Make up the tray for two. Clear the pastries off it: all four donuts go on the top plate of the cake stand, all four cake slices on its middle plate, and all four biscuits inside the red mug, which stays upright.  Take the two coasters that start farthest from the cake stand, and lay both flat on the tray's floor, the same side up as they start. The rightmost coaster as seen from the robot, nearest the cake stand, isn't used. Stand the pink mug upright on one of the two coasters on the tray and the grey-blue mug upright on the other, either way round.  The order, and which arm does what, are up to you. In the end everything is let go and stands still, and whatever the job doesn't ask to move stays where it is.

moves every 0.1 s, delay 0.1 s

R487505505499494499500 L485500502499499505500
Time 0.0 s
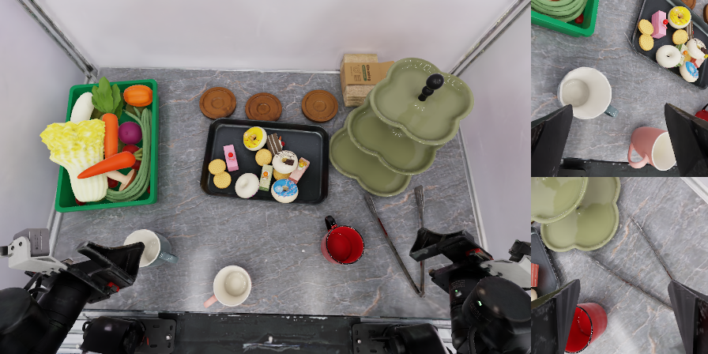C572 R587642260540548578580523444093 L434639256504554584585454525092

R473510510498489499500 L471500504497498510500
R453518518497480498500 L449500508495498518500
R443523524497477497500 L439497509493502524500
R437523530499475497500 L437493511493507528500
R434519534501475498500 L437490513493511531500
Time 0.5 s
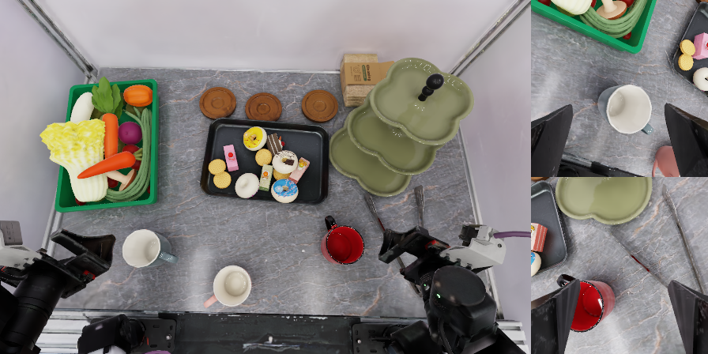C572 R569651265518556581594515469093 L412643258480562576585472545092

R432515539502472499500 L448488514496513529500
R428512542502468500500 L453484515499511527500
R427510548502463501500 L469481513502509520500
R425508553502458502500 L482480511504508515500
R428503559502453503500 L491480509505506510500
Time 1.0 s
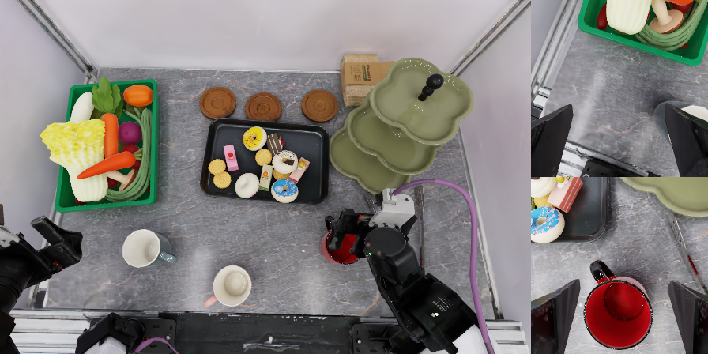C572 R545666277492567574600507504093 L397644260472564572592496539092

R430490568505451505500 L495482507506504507500
R436481574506449506500 L496483506506503506500
R440481574506447505500 L496484506506503505500
R450483570505446504500 L497485506505502504500
R458487565503447502500 L499490504503502502500
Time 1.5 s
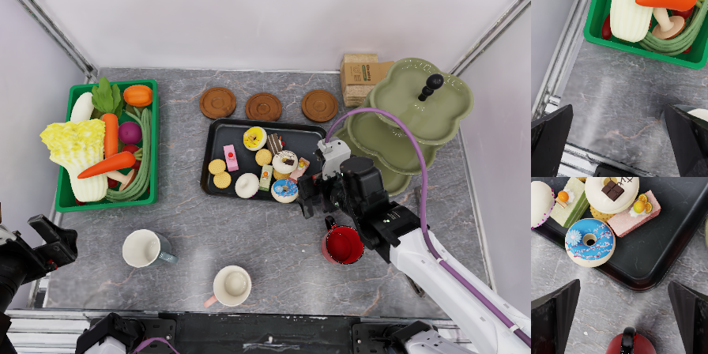C572 R526670304456570555584511554093 L396642261471561574593500536092

R468491547501453501500 L500495502
R476494532499460500500
R486495508498472500500 L501502499
R492494496498482501500 L501502499
R498494490498490501500 L500502499
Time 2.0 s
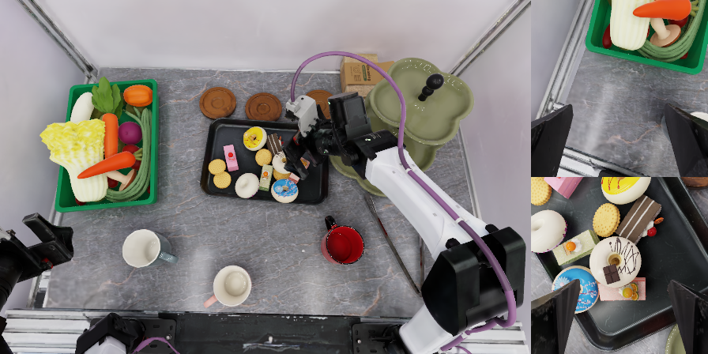C572 R517670320438571533555510583093 L396640262472559576594500535092

R499492494499494502500 L500502499
R498490498500496502500 L500502499
R498489501501497503500
R498490503501498503500
R499493502 L501502499
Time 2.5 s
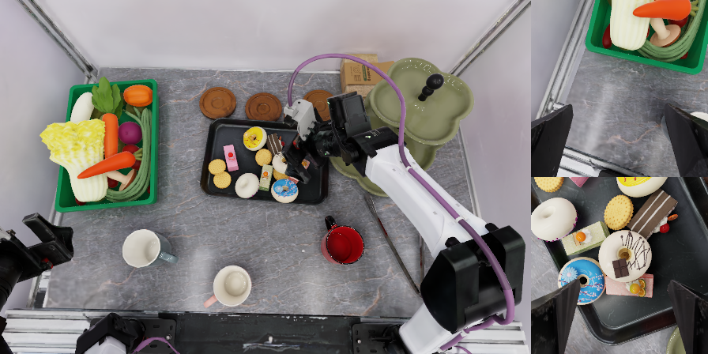C572 R517669318436571528551512585093 L396640262472559576594500535092

R500496501
hold
L500502499
L500502499
L500502499
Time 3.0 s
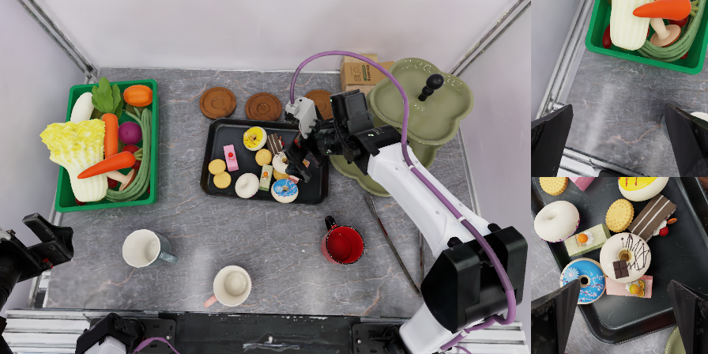C572 R517669318435570528550512586093 L396640262472559576594500535092

R493507501506501496488
R486515501512501493488
R483526503513501493491
R482533504511501494500
R485526511510502497500
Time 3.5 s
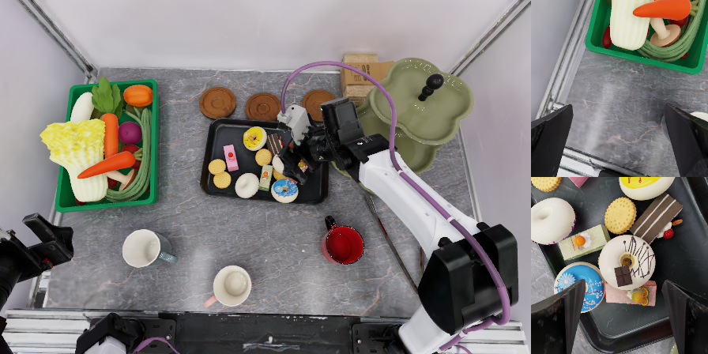C572 R513675316438572530549506587081 L396640262472559576594500535092

R490524517508503498500
R493529513505503498500
R496531508502503498500
R497524504501503498500
R498517501501503498500
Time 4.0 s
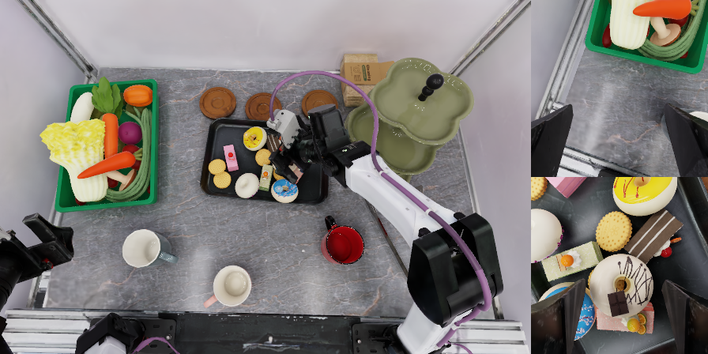C572 R510680321438570536550500587081 L396640262472559576594500535092

R498513500501503498500
R499512499500503498500
R500512498
R500513498
R500512498
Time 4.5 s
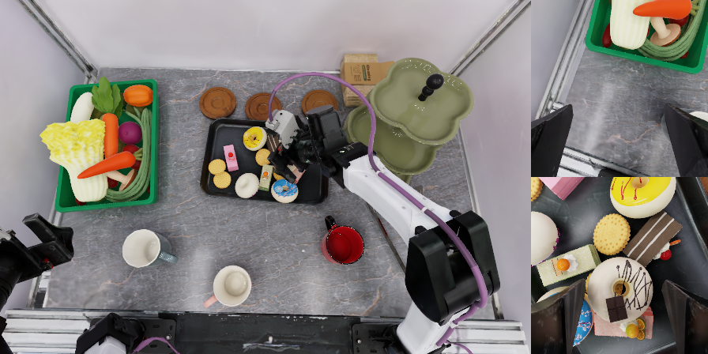C572 R510681321439570537550499586081 L396640262472559576594500535092

R500509498
R500505500
hold
hold
hold
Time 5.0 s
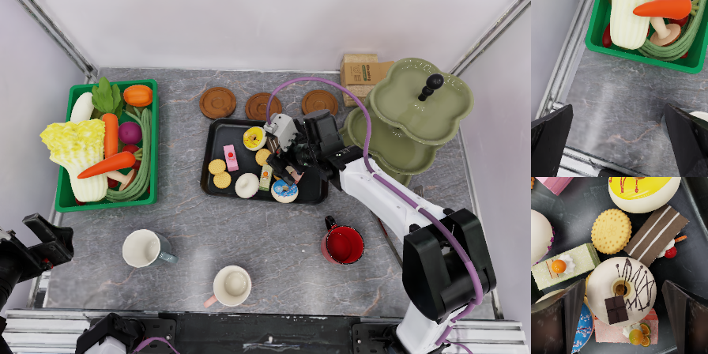C572 R510684321441571538552498585081 L396640262472559576594500535092

hold
R500499499500499501476
R500499499500499500476
R500499499500499500482
R500499499500499500493
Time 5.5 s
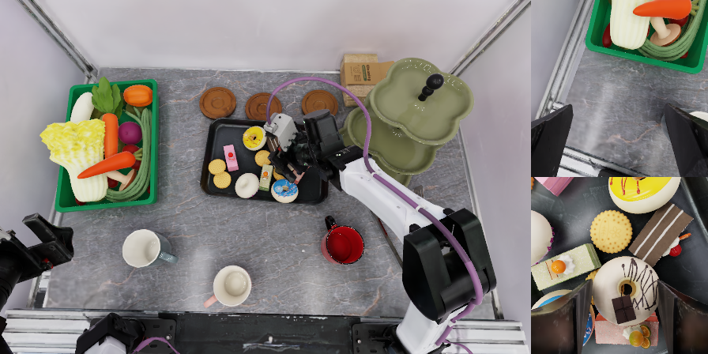C572 R510684321441571538552498585065 L396640262472559576594500535092

R500499499500499500493
R500499499500499500493
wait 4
R498486502
R497472505
R497452509501503502490
R498434513503507503490
R507427511506519506490
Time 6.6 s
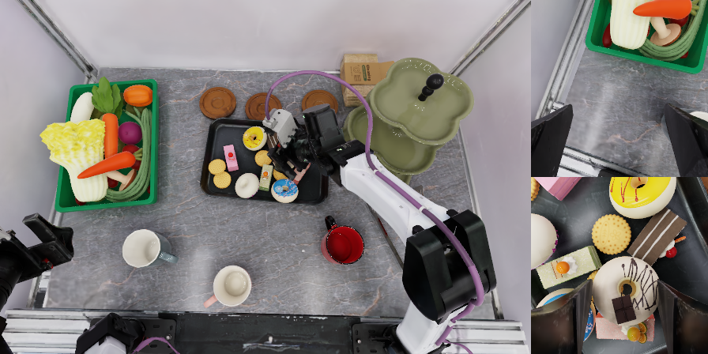C572 R509678323441571537552499585065 L396640262472559576594500535092

R518420508508530508490
R527419507511540511490
R531424508512546512490
R532433511513549513490
R532439513513550514490
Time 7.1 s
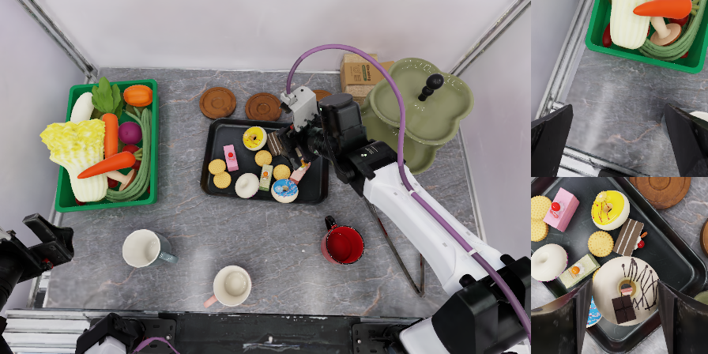C572 R516655323454563562580498561065 L396640262472559576594500535092

R534441513514551514490
R537438513515552515490
R539433512517553515490
R541432511518554515490
R542428510519555515490
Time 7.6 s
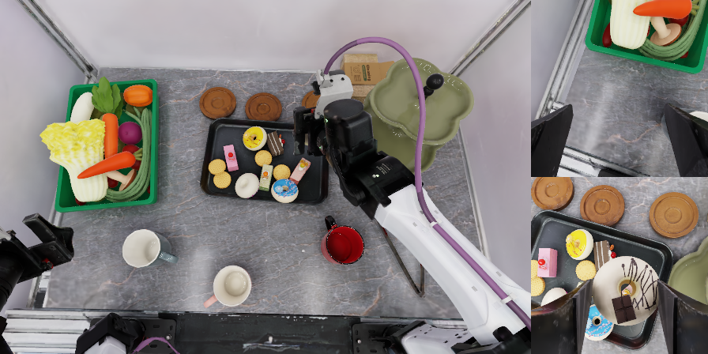C572 R525642325483553583598503518065 L396640262472559576594500535092

R544424508519555515490
R547424505519555515490
R549431501517555514490
R552444501514555512490
R554458501511555511490
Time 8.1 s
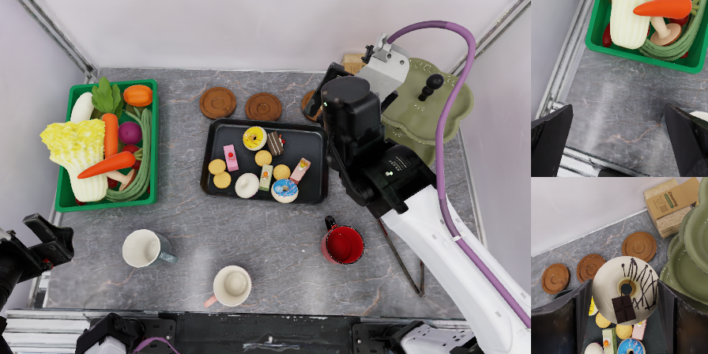C572 R537614329529536589588526461065 L396640262472559576594500535092

R562474505509553509490
R571483508508551508490
R571495508505542504490
R569503507503533500490
R550507496500522497490
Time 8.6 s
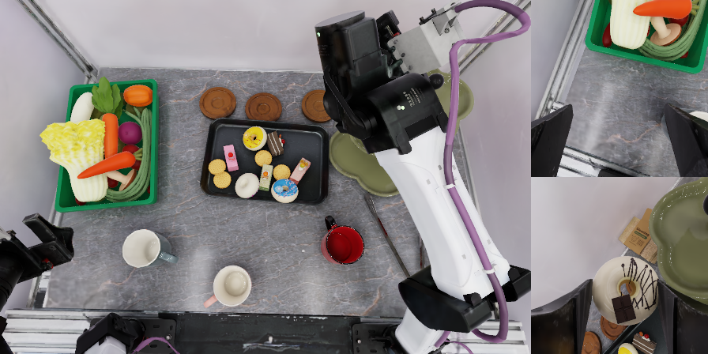C572 R554607337563536568554542427065 L396640262472559576594500535092

R530502491500514495490
R517493491502509496490
R512491493503507495490
R511491495503507495490
R511492495503506495490
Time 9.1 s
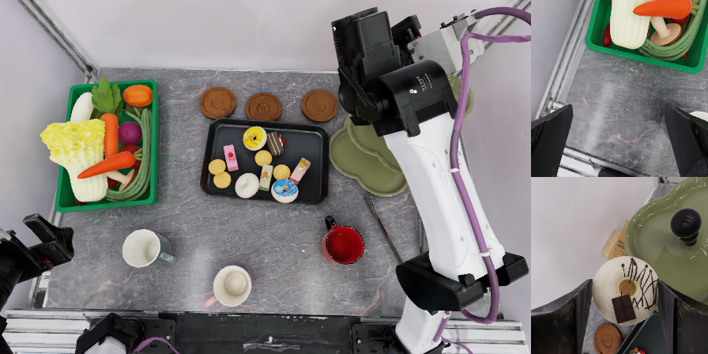C572 R560609336568537563549541423065 L396640262472559576594500535092

R510492496502506495490
R508494496502504496490
R506496497501503497490
R503498498
R501498499
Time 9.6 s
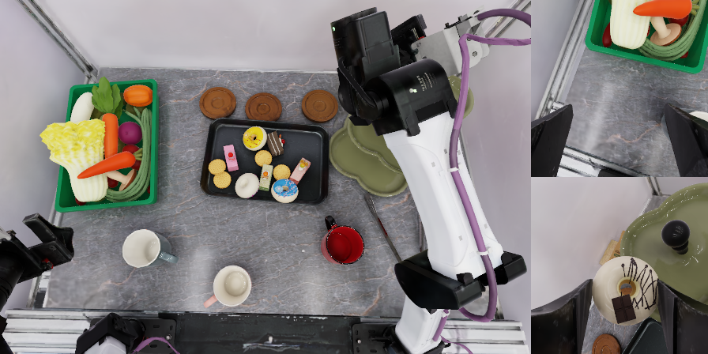C572 R563608335573533560547540421065 L396640262472559576594500535092

hold
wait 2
R505507502498499503490
R511514505497499506490
R516522508495499508490
R519523510496498511490
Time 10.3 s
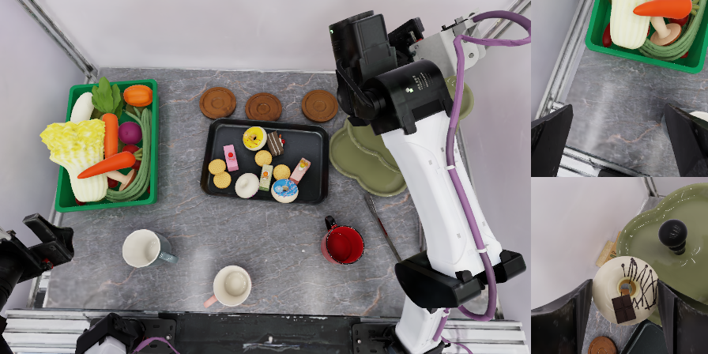C572 R564613335574536558546536419065 L396640262472559576594500535092

R517517509499498512490
R510515508500497512490
R503509506502496511490
R499506506503496510490
R498500504503497508490
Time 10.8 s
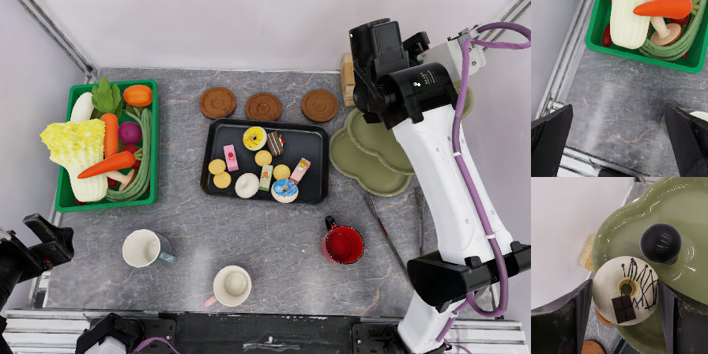C572 R570623337571545554543533416065 L396640262472559576594500535092

R498494504504497507490
R498493503503498506490
R498493503503498506490
R499493502503498506490
R499493502503498506490
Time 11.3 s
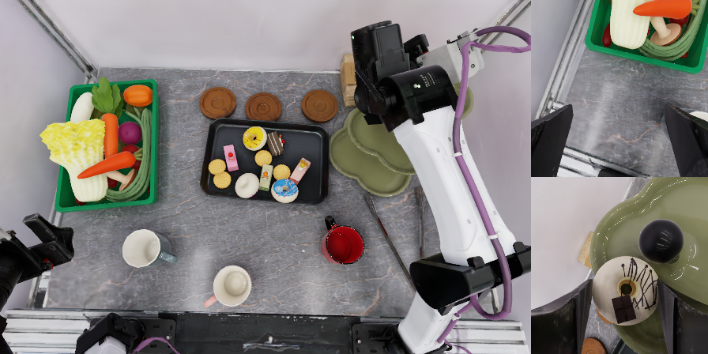C572 R570624338570545555542535416065 L396640262472559576594500535092

R499493502503498505490
R498493502503498504490
R498494501503499502490
R499494501
R501496500
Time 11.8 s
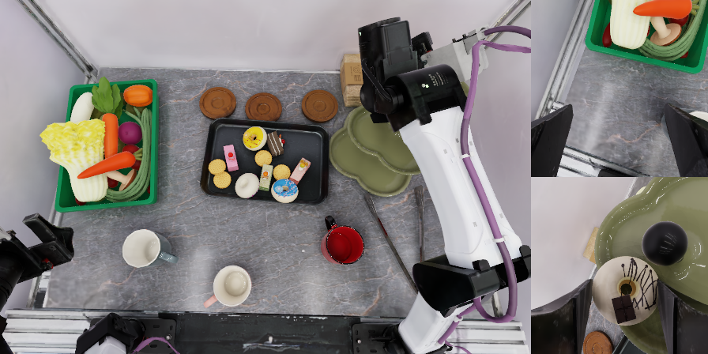C572 R570622338567548557542539418065 L396640262472559576594500535092

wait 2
R501502499
R501502499
R501502499
R501502499
R501502499
R501502499
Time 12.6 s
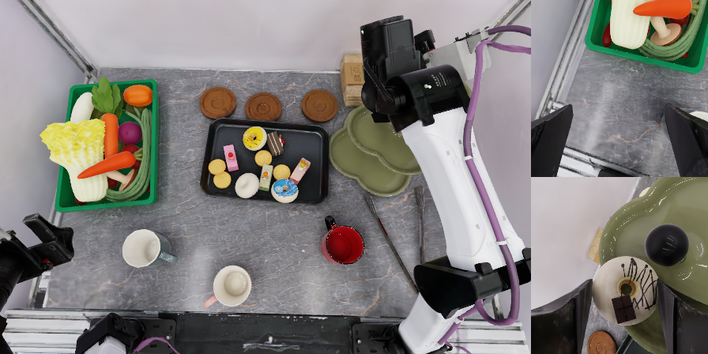C572 R570622338567547558542540419065 L396640262472559576594500535092

hold
hold
R501500499500500499514
R501500499500500499512
R501499500500500499509
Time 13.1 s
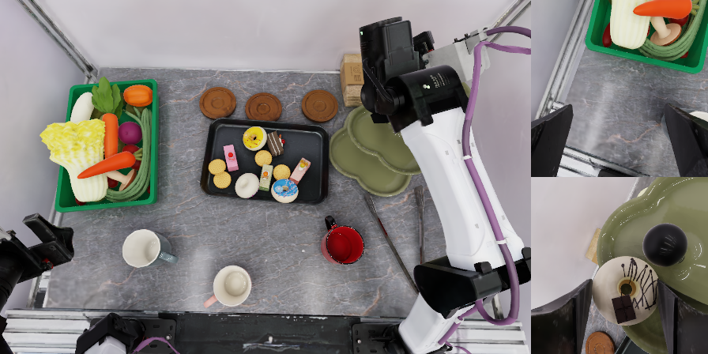C572 R570623338567547557542539418076 L396640262472559576594500535092

R500497500
R500496500
R500496501
R500497500
R500498500
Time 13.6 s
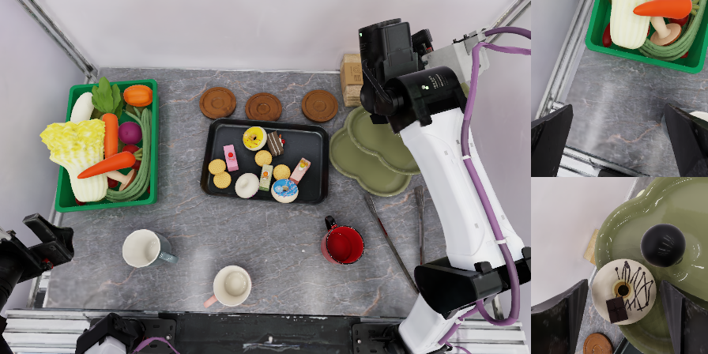C572 R570622338568547557542539418075 L396640262472559576594500535092

R499498500
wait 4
R496487498502500499500
R492475496503500497500
R481462490506500493500
R470460483506500489500
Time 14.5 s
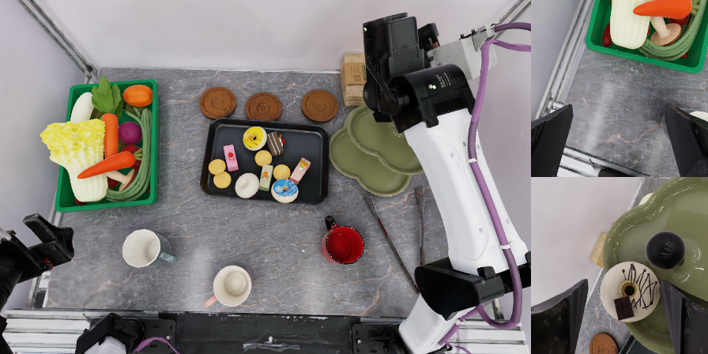C572 R570612337568542560542545421075 L396640262472559576594500535092

R455480472500498488500
R447494464495497489500
R441513464490491488500
R438530466486486485500
R442553477481477480500
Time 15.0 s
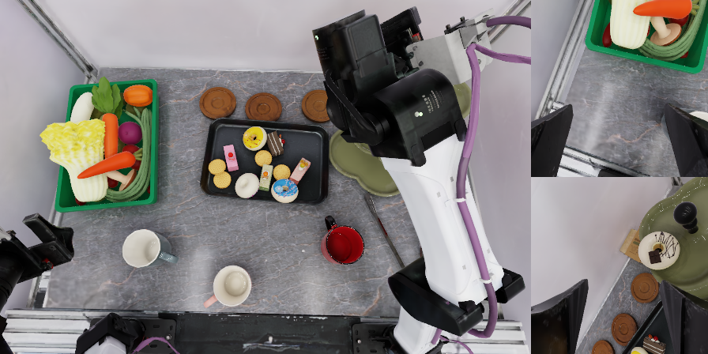C572 R547602326564532569555544429075 L396640262472559576594500535092

R447554487484470481500
R454547501488465484500
R452539514491461488500
R445540523491457489500
R440550525489454487500
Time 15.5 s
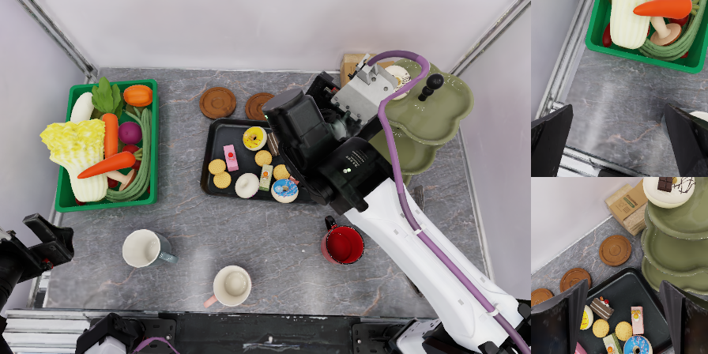C572 R532622321545535582585513449075 L396640262472559576594500535092

R438557523487452486500
R438557519487451486500
R438559518487451485500
R438566516486451484500
R438576515484451482500
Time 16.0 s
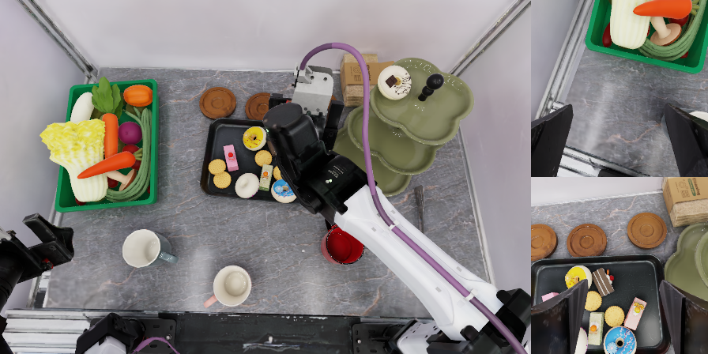C572 R515636327507543590600492496075 L396640262472559576594500535092

R441582512482451481500
R444580510483451482500
R446570511484452485500
R452554509487458489500
R459545505488464491500
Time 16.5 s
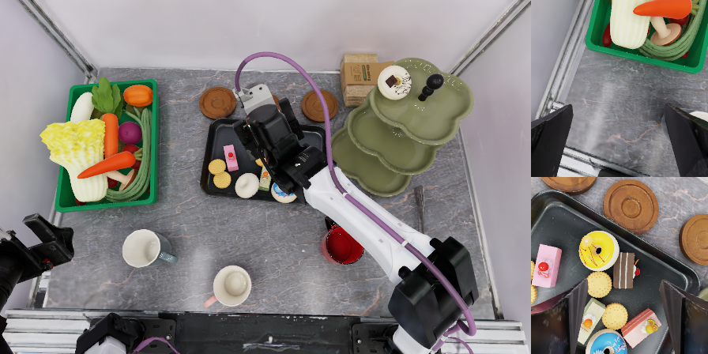C572 R498661332476561576584474547075 L396640262472559576594500535092

R473535499491475494500
R483529496492483496500
R491524494493490498500
R492521496494493500500
R493520497494495501500
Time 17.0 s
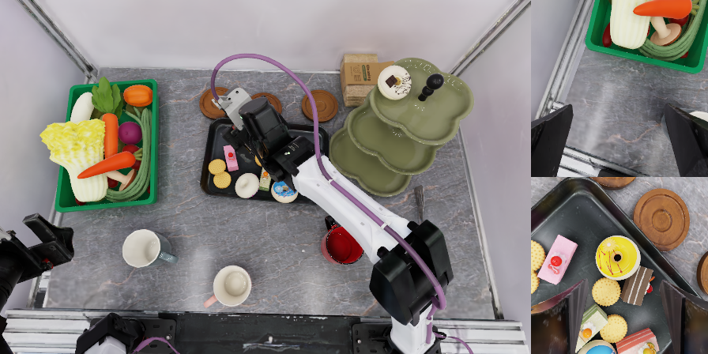C572 R492665332468566568573471562075 L396640262472559576594500535092

R493520498494495501500
R494518499495496501500
R497514499496498500500
R498507499
hold
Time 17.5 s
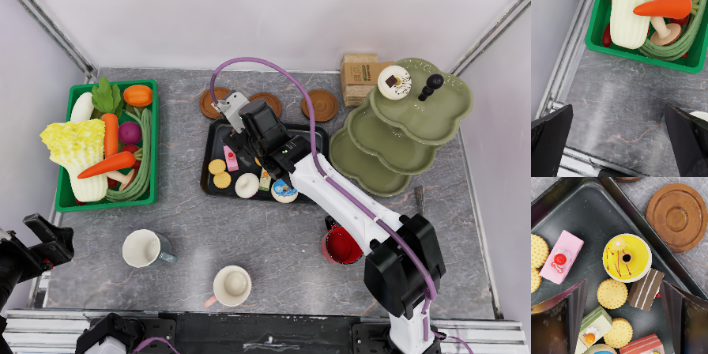C572 R491671331465569563570475567075 L396640262472559576594500535092

R499496501
R499496501
hold
hold
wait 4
R499509506501500500511
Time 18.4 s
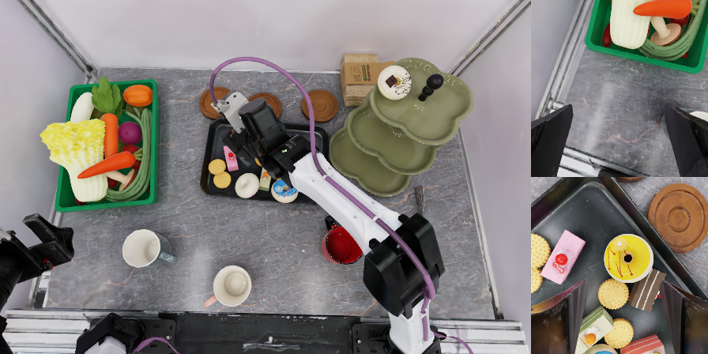C572 R491670332464569563570475567075 L396640262472559576594500535092

R499519513501501500511
R497529518501501500508
R497536522
R498534521
R498526519
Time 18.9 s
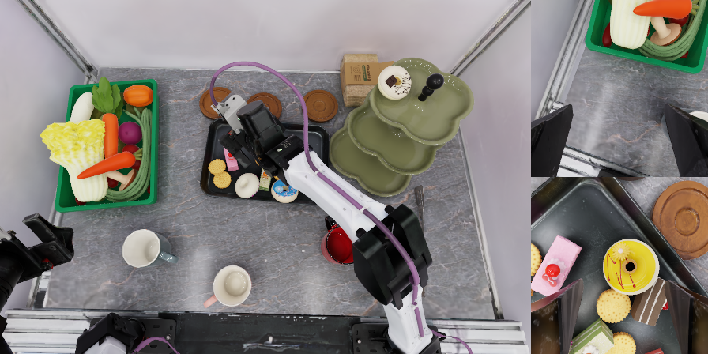C572 R490681335466571562571476567086 L396640262472559576594500535092

R496516518503500502500
R495510517504499502500
R495505514504499502500
R497503510503499502500
R498502507
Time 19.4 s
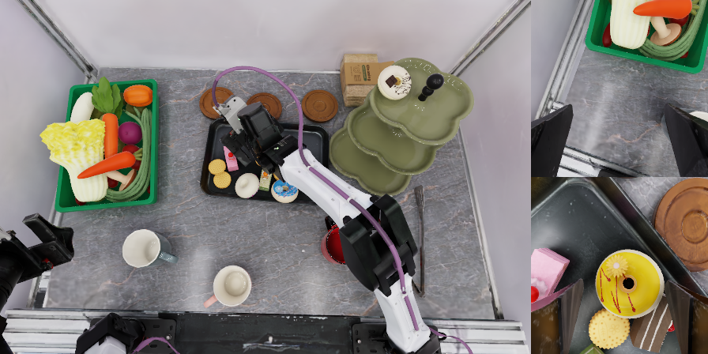C572 R489685338466570563571475566086 L396640262472559576594500535092

R499501506
R499501506
R499501505
R499502504
R499503503
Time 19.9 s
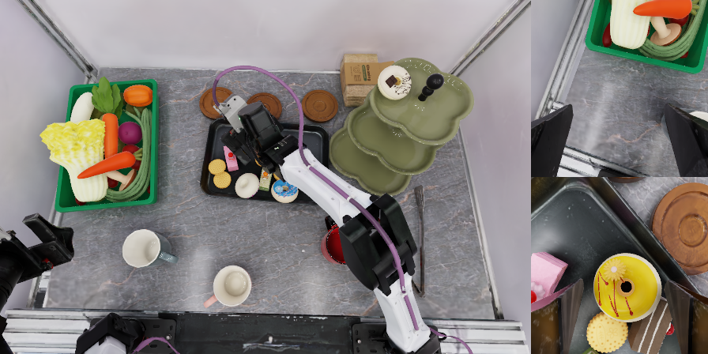C572 R489685340465569564571475566086 L396640262472559576594500535092

R499502501
hold
hold
hold
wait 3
R500499500500500500471
